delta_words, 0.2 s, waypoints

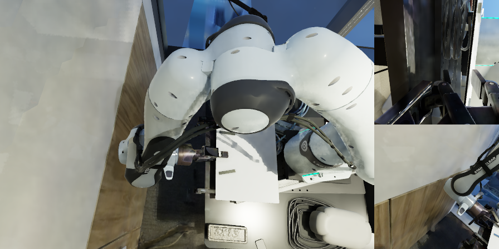R 125 805 141, 98 18 -1, 18 -98 1, 34. Camera 838, 0 95 30, 100 0 0

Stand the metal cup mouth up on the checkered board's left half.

R left 2 up 3 away 1 tipaway 1 close 1
